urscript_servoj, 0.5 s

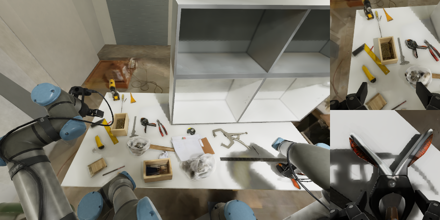R joints -136 -113 -111 -45 91 91, 285 -824 14, -1 0 -100, -67 74 1, 88. L joints -46 -53 -110 -85 72 41, 371 397 418, 49 1 -87, -1 -100 -2, 88. Camera -88 1 966, 69 2 -73, 4 -100 1
servoj([-2.3790, -1.9661, -1.9459, -0.7892, 1.5921, 1.5968]) # right
rq_move(0) # right
servoj([-0.8047, -0.9212, -1.9223, -1.4862, 1.2619, 0.7163]) # left
rq_move(0) # left

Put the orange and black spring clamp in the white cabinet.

servoj([-2.3790, -1.9702, -1.9480, -0.7821, 1.5921, 1.6028]) # right
rq_move(156) # right
